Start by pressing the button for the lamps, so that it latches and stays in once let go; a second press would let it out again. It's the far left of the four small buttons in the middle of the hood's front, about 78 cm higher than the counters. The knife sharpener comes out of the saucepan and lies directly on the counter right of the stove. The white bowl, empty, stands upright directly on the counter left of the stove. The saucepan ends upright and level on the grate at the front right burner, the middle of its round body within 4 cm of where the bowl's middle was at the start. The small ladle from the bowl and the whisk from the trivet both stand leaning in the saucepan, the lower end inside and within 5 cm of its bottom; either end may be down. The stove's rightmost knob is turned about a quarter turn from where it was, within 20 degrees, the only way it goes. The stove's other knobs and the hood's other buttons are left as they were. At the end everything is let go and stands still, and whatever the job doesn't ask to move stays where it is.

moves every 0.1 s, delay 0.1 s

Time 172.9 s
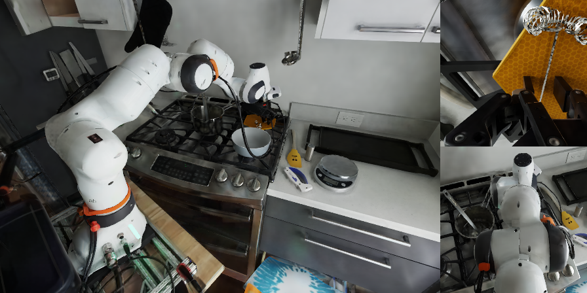C537 R562654509525594523432500573030e469553413

R499499499
R498500499
R498500499
R498500499
R498500499
R498500499
R498500499
R498499499500499501470
R497499498500499501470
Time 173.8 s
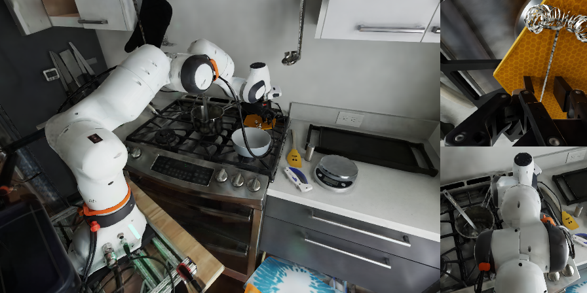C537 R563653509525594523432500573030e469553413

R498499499500499501472
R499499499500499500487
R495486494499500500500
R491473489498500500500
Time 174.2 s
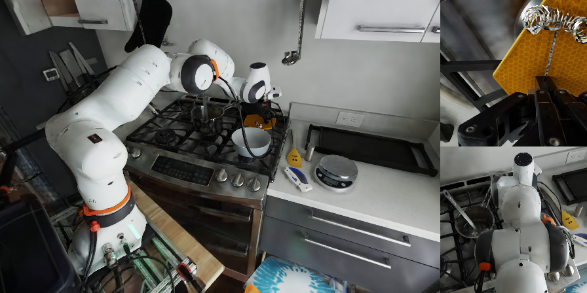C537 R562653509525594523432500573004e469552412

R485453483
R478437478497501500497
R460427470497502502497
R444425463496502503497
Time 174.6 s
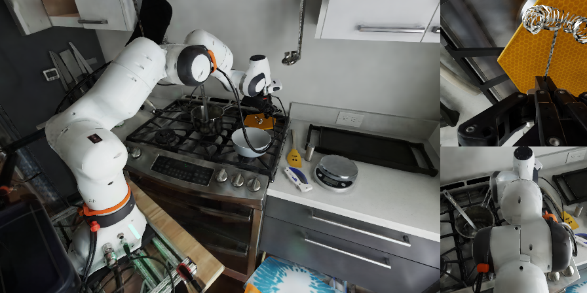C537 R561642507526594523432501573004e467544410

R429429457496502504497
R420433453496502505497
R412442453494503507497
R408449455493504509497
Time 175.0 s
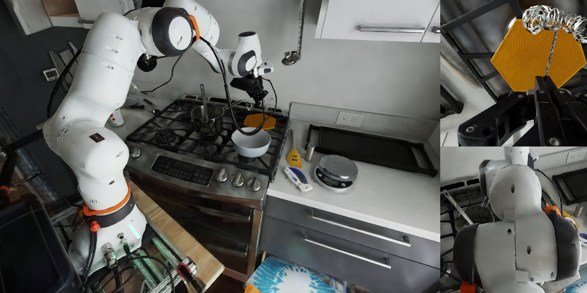C537 R544621501522595520432500573004e456523402

R403460461491506511497
R400469467490506512497
R398477474489507513497
R398483480488507514497
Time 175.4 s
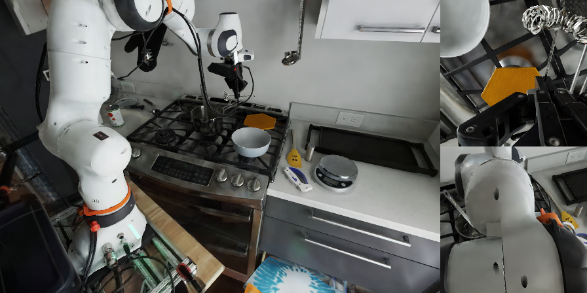C537 R516608493511599510436500577004e443508392

R399485484488507515497
R400486487489507515497
R410502491491506515497
R417518494492506515497
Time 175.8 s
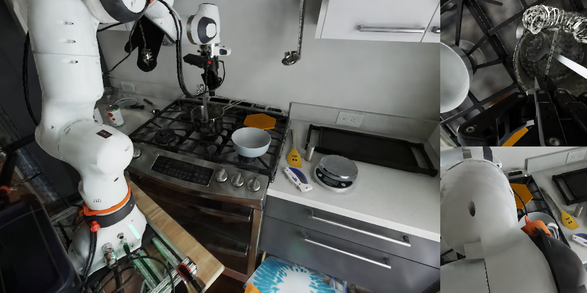C537 R486603488498600495440503580004e435504389

R445542497496505512497
R469560500499504509497
R488566504501503506497
R498566508502503505497
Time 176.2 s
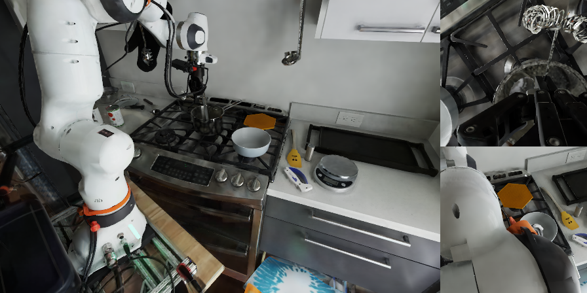C537 R470613486491599487442505581004e434504391

R501554511503503505497
R503542512504503504497
R503527512504503504497
R502516511504502504497
